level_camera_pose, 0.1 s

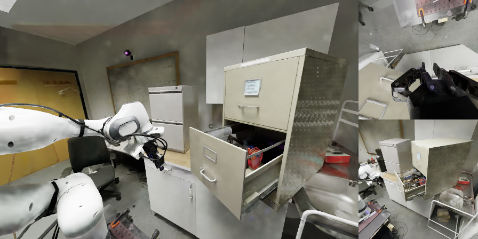R -118 373 530, 25 96 9, -69 11 72, 27. Camera 639, -1 24 97, 100 5 0
R471593383525596509431511572027

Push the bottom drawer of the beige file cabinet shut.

R491593374538591516443509582009
